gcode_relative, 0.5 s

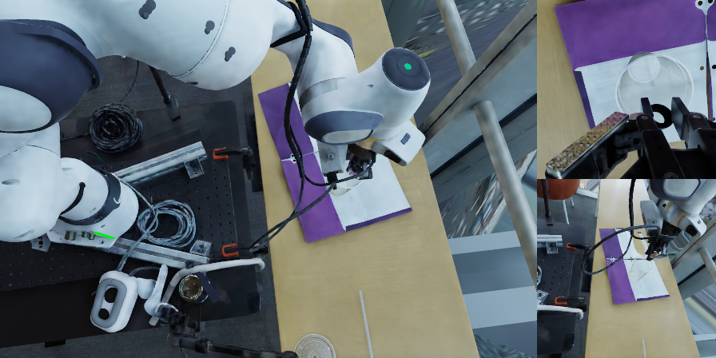R 582 28 180, 0 1 -100, -2 100 1, 24. Camera 371 -241 913, 3 32 -95, 100 -10 0

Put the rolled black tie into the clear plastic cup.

G91 G1 X-2.4 Y1.4 Z-25.1 A0.0 B0.0 C0.0 S0.0
